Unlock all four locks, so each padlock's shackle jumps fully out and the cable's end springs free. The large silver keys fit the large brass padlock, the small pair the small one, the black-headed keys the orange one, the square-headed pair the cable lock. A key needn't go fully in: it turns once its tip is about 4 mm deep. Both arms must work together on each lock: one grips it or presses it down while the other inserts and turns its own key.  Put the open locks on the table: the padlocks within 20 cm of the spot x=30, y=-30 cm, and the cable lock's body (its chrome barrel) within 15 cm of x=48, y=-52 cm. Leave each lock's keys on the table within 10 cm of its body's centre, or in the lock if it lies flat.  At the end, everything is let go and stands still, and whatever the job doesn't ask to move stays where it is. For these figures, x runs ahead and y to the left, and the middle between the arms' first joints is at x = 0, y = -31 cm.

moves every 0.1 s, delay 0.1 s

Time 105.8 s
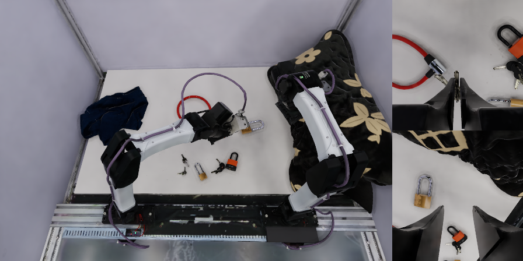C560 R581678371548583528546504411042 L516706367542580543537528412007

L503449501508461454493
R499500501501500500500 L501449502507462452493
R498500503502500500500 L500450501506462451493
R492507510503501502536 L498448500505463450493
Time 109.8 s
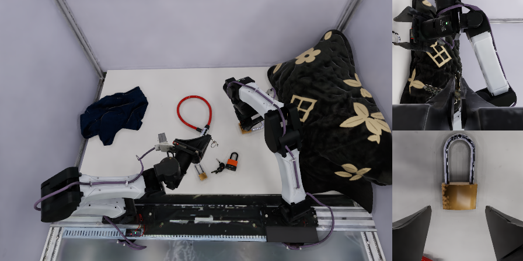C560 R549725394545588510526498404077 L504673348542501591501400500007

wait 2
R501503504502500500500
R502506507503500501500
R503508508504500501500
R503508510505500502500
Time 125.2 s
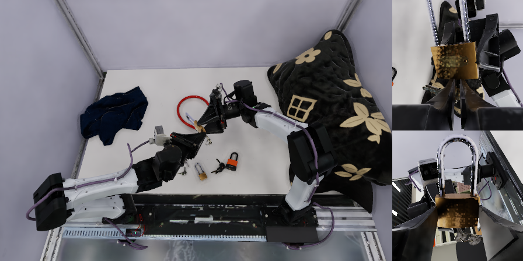C560 R497678360403518482519598497057 L500676353538522590520403515006

R505498495508497489490 L488515496486500519494
R505499495508497489490 L489514495486500519494
R505499496508497489490 L489514496486500519494
R506499497508497489490 L488513496486500519494
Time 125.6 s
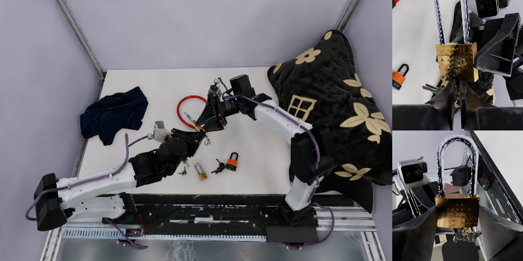C560 R496676360406529484528596509057 L499675353535534587531408524006

R505499497508497489490 L487512496485500519494
R502494498509496492490 L492502500489499514494
R499490500510495496490 L498492505492498509494
R499492498507495498490 L497494504495498506494
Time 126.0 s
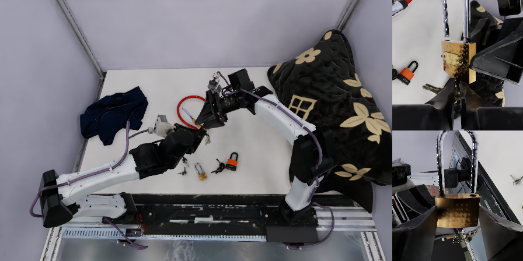C560 R496674361408538488535591521057 L500673353531545584540414531006

R499497497502495499490 L496498502496499504494
R500502494498496498490 L495502499497500502494
R500502493496496498490 L495502498497500502494
R500502493496496498490 L495501499498500502494
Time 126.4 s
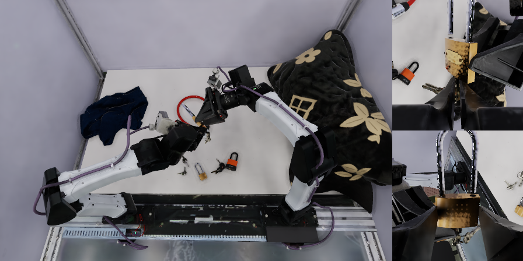C560 R496672363408539490535589528057 L500672354529547583542416534006

R499502493496496498490 L495501499498499502494
R499503494496496499490 L494502499498499502494
R499505494494497499490 L494503499498499503494
R500506494493497499490 L495505500498499503494
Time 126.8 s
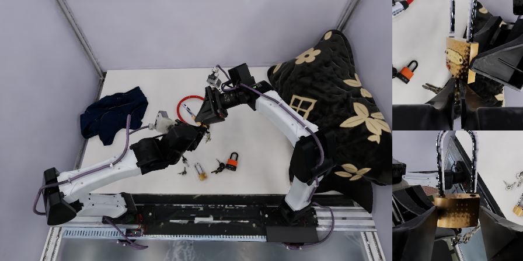C560 R496671363409540490535588531057 L501671354530548583541416534006

R501504494494498499490 L496503500
R502501496496499500490 L497500502
R502499497497499501490 L497499503
R502499497 L497499503
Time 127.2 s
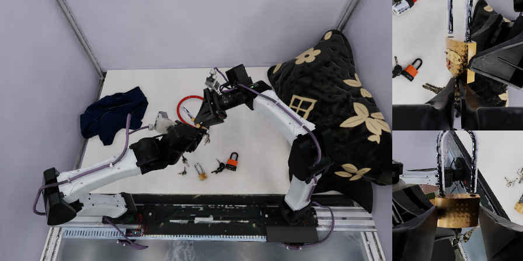C560 R496673362410541487537589528057 L500673353529551581543417536006

R501499497 L497499503
R501499496 L497499503
R501499496 L497499503
R501499497 L497499503
R501499497 L498499503
R501499497 L497499503
R501499496 L497499503
R501499497 L498499502502499500494
R501499497 L499499501
R500499497 L501499499502500500494
R499499498 L503499496502501500494
R498499500 L506499493502503500494
R497499501 L509499490502504500494
R495498505 L511498487502505500494
R492498509 L514498484502506500494
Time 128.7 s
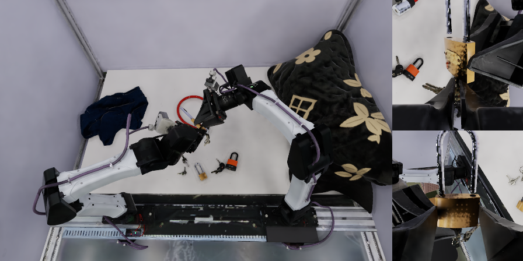C560 R496673361410541485536590525057 L500673353529551581544418536006

R490499516502502500490 L516498482501507499494
R488501521504504498490 L518499480500509499494
R495510525502511492490 L518500480499510498494
R502518527501516487490 L520500480498511497494
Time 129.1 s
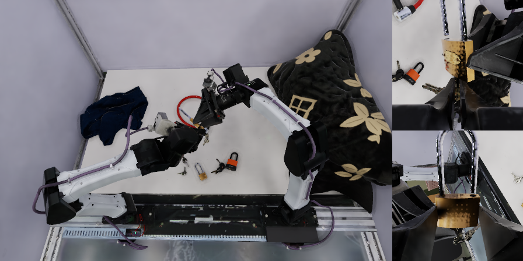C560 R494673361410539481535591522057 L499672353526549583545418534006

R514532529496526478490 L521500480498511496494
R524545531493533470490 L521499481498511496494
R535554531489539465490 L522498481497511495494
R544555530488542462490 L523498480497512495494
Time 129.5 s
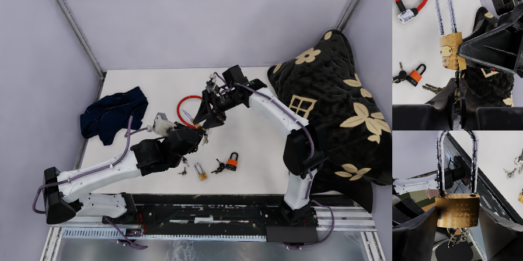C560 R496680363415552487551586507057 L498673353524549584546418534006

R548548529491543463490 L521498482497511495494
R548542528494542464490 L518499487497509495494
R549540527496541464490 L513498492498507496494
R549541528497541464490 L509498495499505496494
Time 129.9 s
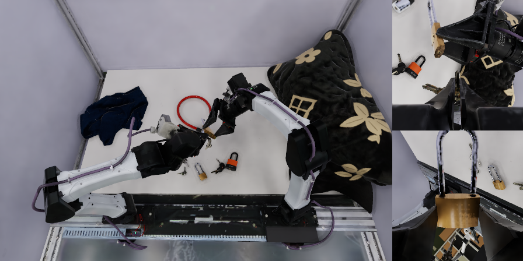C560 R507695366434575498573563474057 L502673349531550581547418532006

R552543528499541463490 L506499497499503498494
R555544527500540462490 L503500498
R559542523500539460490
R562539520500537458490
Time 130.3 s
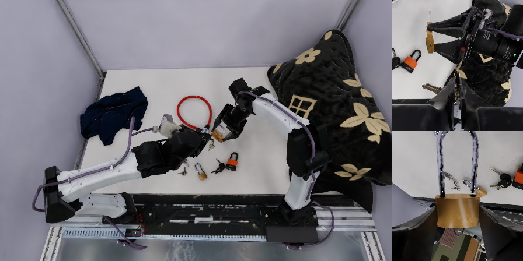C560 R517706367459591504577537447057 L504672348535550579546417532006

R563529521502536457490 L498501501
R563521522504534456490 L498501501
R558518532510532457490 L498501501
R553515542517530459490 L498501501
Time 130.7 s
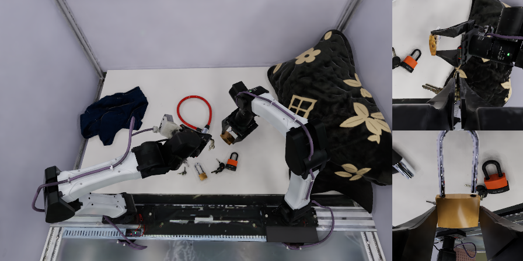C560 R529712368488599504566510426057 L504672348535550579546417532006

R549526544520527460490 L498501501
R547536541521525460490 L498501501
R541539533520520461490 L498501501
R536537527519516463490 L498501501
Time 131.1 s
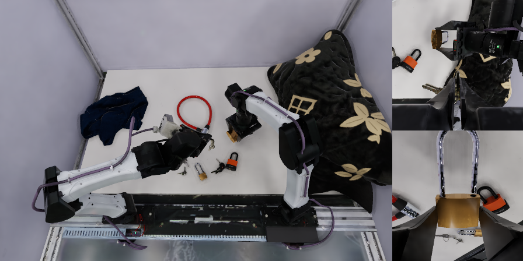C560 R536719374514599508550500414057 L504672348535550579546417532006

R528531521518511469490
R523526517516507474490 L498501501
R522521516514504478490
R523516517513502481490
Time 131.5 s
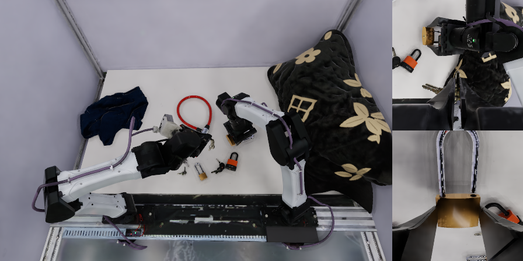C560 R535728374528596509543496410057 L504672348535550579546417532006

R525513517512502482490
R528511516512501482490
R528510516511501482490
R529510515511501481490
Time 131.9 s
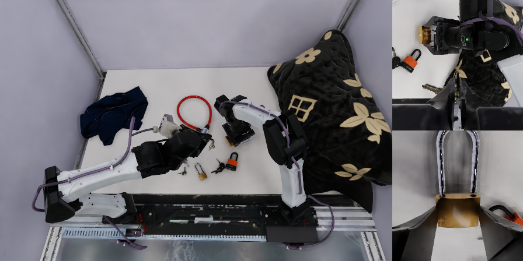C560 R535731374528596510542497409057 L504672348535550579546417532006

R529509515511501481490
R529510515511501481490
R529510514510500481514
R529510514510500481514
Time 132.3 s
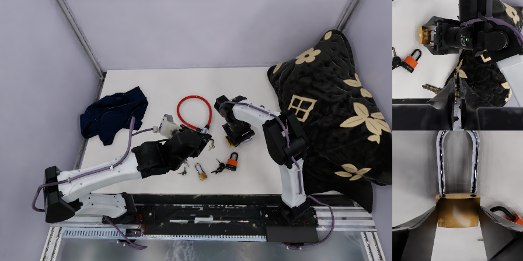C560 R535732374528595510542497409057 L504672348535550579546417532006

R529509513510500481514
R530509513510500481500
R530507512509500481500 L499502499
R530503511508500481500 L499504498499501502494
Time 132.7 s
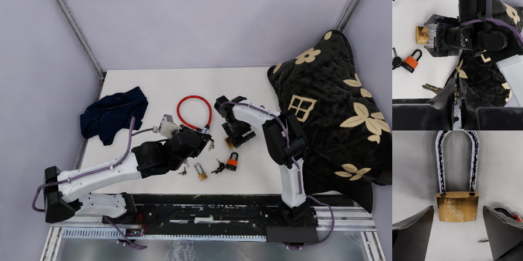C560 R535732374529595510542497409070 L504672348535550579547417532006

R528494510507500482500 L498514501496502509494
R527486508507500483500 L499522505494503516494
R528474507506499482500 L503534514489504526494
R527462507506499483500 L507540523485505532494
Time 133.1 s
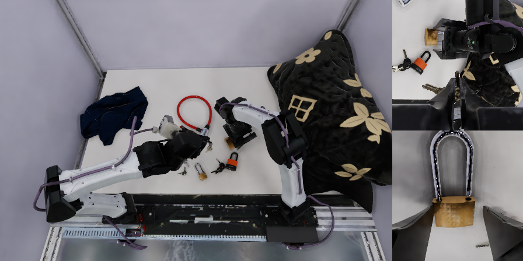C560 R537733374532594509541495409070 L503677348530555578554423534006

R527447508506497483500 L513538531483506532494
R528436506507494483500 L515536533482506531494
R535429516510494484500 L519525529486506521494
R543424524512493485500 L522514525491506512494
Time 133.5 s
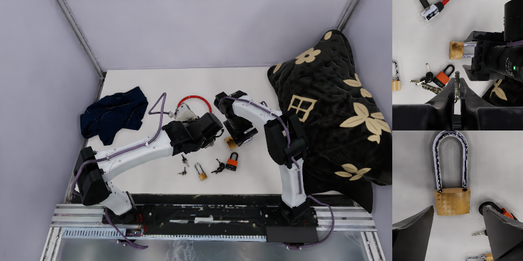C560 R537726374534594507541492409070 L506687358513571570573446542006

R563441535512498484500 L518517514491508507494
R583460541511502483500 L517521508491509504494
R600464535505507480500 L507545501481511516494
R603458528501508479500 L498567496472512528494
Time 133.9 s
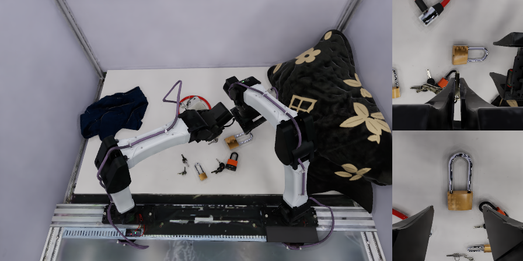C560 R543711380532594512542497409070 L511693365507577563580458543006

R584447528503506481500 L502562502469513535494
R568449527504504482500 L503551505469512537494
R547470521504501482500 L516536515480510525494
R534486516504500483500 L525528520490508513494
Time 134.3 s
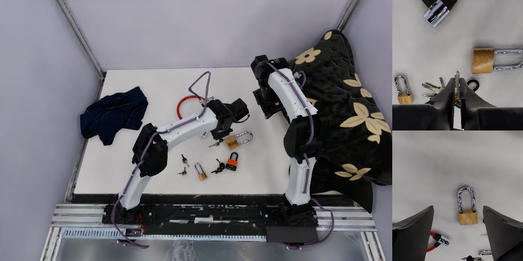C560 R565697392535593513531502405070 L517712372487589543592494540006

R528496508502499483500 L516525512494505505494
R527496507502500483500 L512521508497503501494
R526496507502500483500 L502517502496501501494
R526495507503500483500 L501513500496501501494
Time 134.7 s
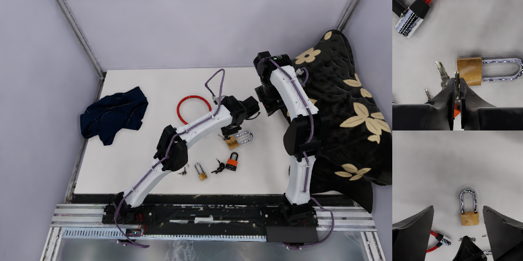C560 R566696394535593513531502405070 L524719377484590541594500535006

R526494507503500483500 L501512501497500500494
R527493507503500483500 L501510500497500500494
R526494507503500484500 L501507500
R523494506503501485500 L500507500
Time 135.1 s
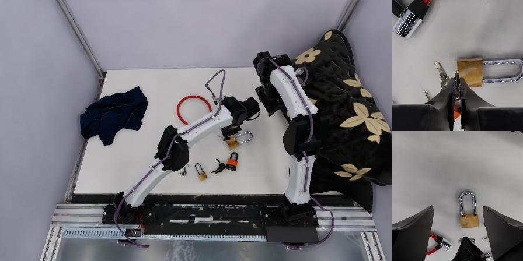C560 R567696394537592514532501405070 L524720377484590540594501535006

R520494504503501487500 L500507500
R517494504502501489500 L500507500
R515495503502501491500 L500507500
R511496502502501493500 L501506500
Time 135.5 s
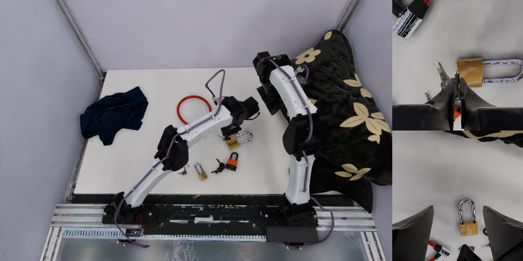C560 R570695395544589515532500405070 L524721377484590540594501535006

R507498500501500495500 L501505499
R504499500 L502501499
R502500499 L502497500
L502495501
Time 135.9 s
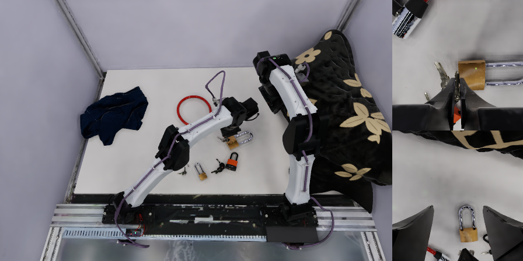C560 R573694396548586516531500405070 L524723377483591537594503535006

L501495501
R499501499 L501496500
R499501499
R499501499
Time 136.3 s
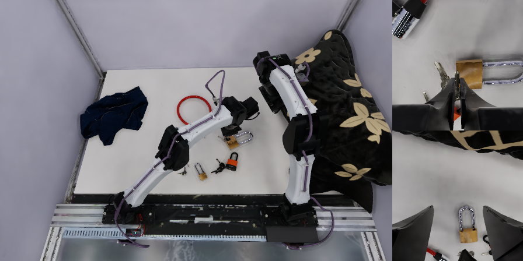C560 R573694396549586516531500405070 L525722377484591538594501535006

R499501499
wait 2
R498499500
R498499500
R499499500 L499498504500504500494
R499498500 L499498509501507499494
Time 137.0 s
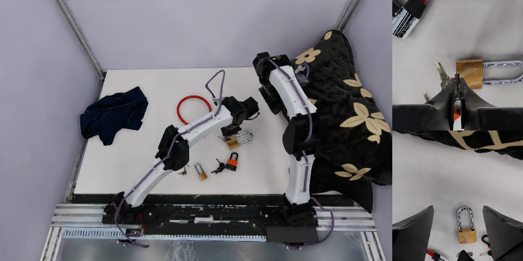C560 R573695395549586515531498405070 L525722377484591538594501535006

R499498500 L501497516501513497494
R498498500 L502496524502517495494
R499498500 L502493528503519495494
R499498500 L503488531504520494494
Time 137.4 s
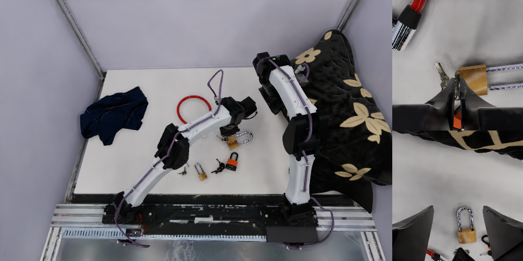C560 R573695395549586515532498405070 L524726379486592537596504526006

R499498500 L505488529504519494494
R499498500 L506492525504517495494
R499498500 L506499521503512496494
R500498500 L506505518503508497494
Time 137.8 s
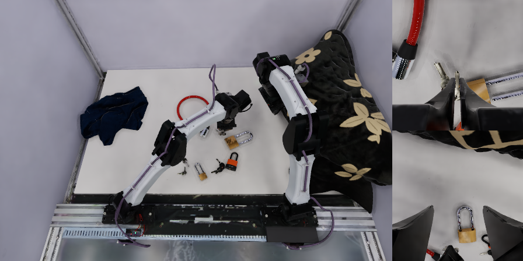C560 R573695395549586515532498405070 L522727387494592540600502509006

R500498500 L507512515503504497494
R500498500 L508518514502502497494
R500498500 L506522510501501497494
R500498500 L503526507
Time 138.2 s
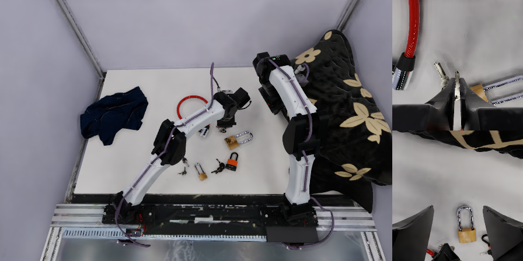C560 R573695395549586515532498405070 L523727390497591542600501504006

R500498500 L501523504500500499494
L501519503
L501513503500500499494
L501512502
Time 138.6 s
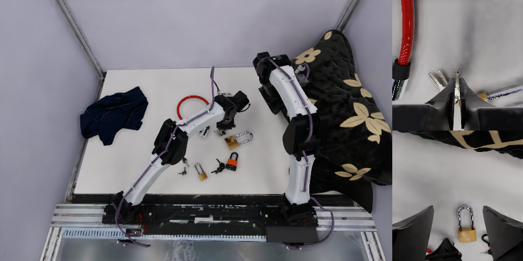C560 R573695395548586515532499405070 L523733391497591541600502504006

L501509502
L500509502
L500509502499500499516
L500508502499500499516
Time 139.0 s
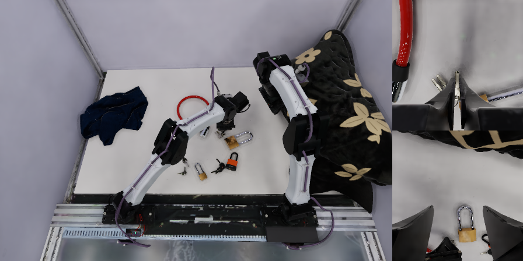C560 R573695395548586515532499405070 L523734390497591541600502504006

L501506502500500499515
L500506502
L499504501499500500500
L498501499
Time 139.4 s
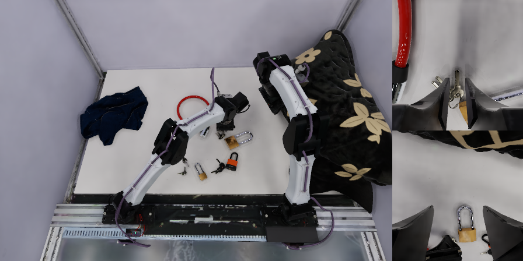C560 R573695395548586515532499405070 L523734390497591541600502504021

L498493499
L498487498
L498475498
L499464499501499499500
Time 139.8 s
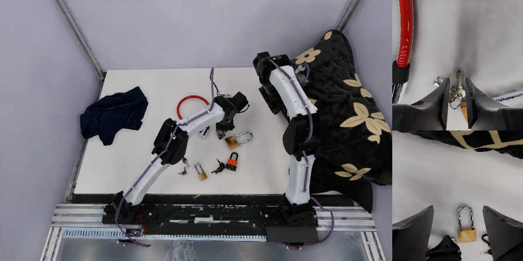C560 R573695395548586515532499405070 L522734390497592540600502504021

L497453498503495498528
L492449495503492497528
L484441483502485498520
L478429475503480498500
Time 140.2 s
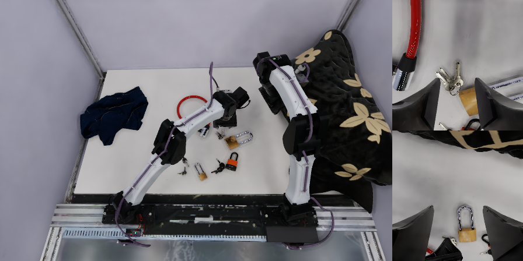C560 R573695395548586515532499405070 L522726390496592540600501507048

L476428463504477499500
L475436454503476500500
L476455440504477500500
L476475430504479499500
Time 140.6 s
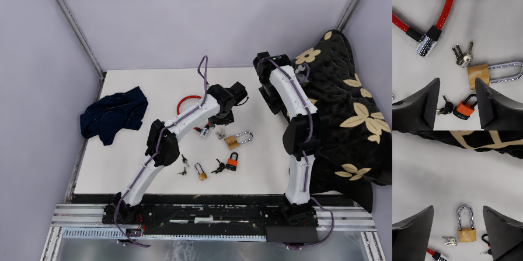C560 R573695395548586515532499405070 L516711382490591539597499526049

L473489425506482498500
L479489431511483493500
L483503439514487490500
L486519443513489490500
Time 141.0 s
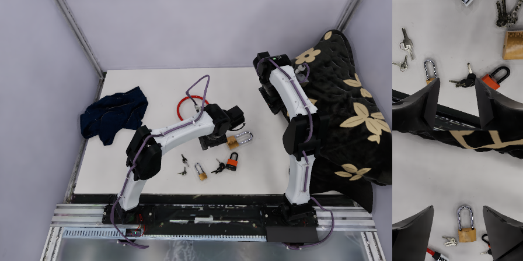C560 R573695395548586515532499405070 L506710356482591536592503538049

L484531453510493494500
L485534463507495497500
L491525481505497499500
L493516493505498500500
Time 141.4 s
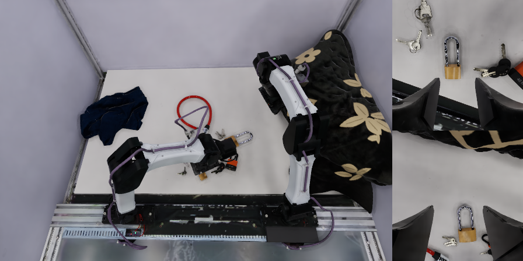C560 R573695395548586515532499405070 L499722338481590538591502542049

L496506500504498500500
L493504500504499502500
L492501499503499503500
L493500499503499503500
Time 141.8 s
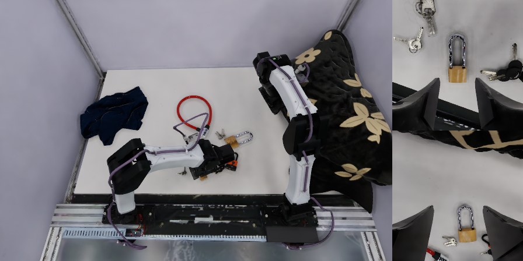C560 R573695395548586515532499405070 L498726336481590539590501543049

L494498500503499502500
L494498500503499502500
L495498500503499502500
L494498500503499502500
L495497500503500502500
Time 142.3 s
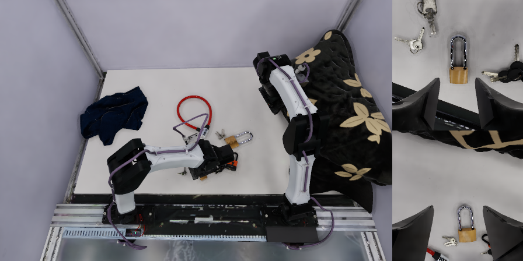C560 R573695395548586515532499405070 L497726337480590539590501543049

L496497499
L498497499
L499497500
L499497500
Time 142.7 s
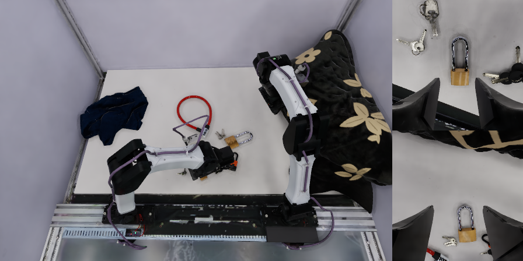C560 R573695395548586515532499405070 L497726337479589541590501543049

L499497500
L499498499
hold
hold
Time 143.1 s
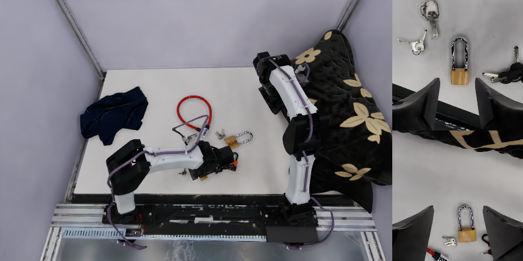C560 R573695395548586515532499405070 L497726337479589542590501543049

hold
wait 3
L504503499
L507506498500499499500
L510509497501499498500
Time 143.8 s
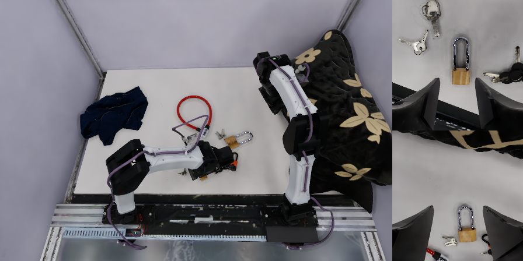C560 R573695395548586515532499405070 L496725336479589541590501543049

L513511496
L512517498501500498500
L510522501
L507525502
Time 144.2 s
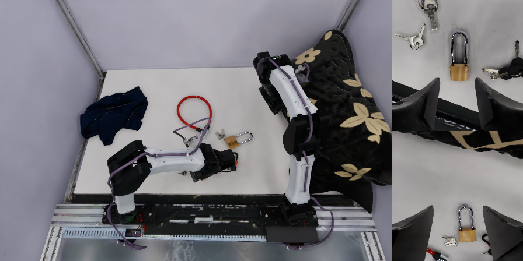C560 R573695395548586515532499405070 L498726335480589542590500543049

L503525502
L501523501499499501500
L501520501
L501517501
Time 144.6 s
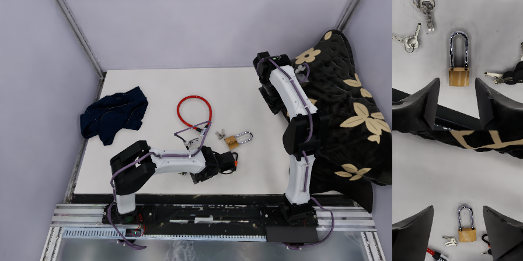C560 R573695395548586515532499405070 L498731335480589542590500543049

L499515500499500502500
L499513500
L501512501
L501511501
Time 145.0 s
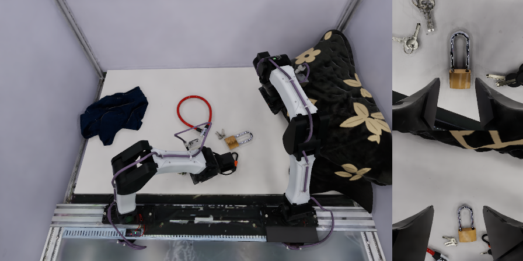C560 R573695395548586515532499405070 L498732335480589542590501543049

L501511501
L501509501
L501505501
L501502501
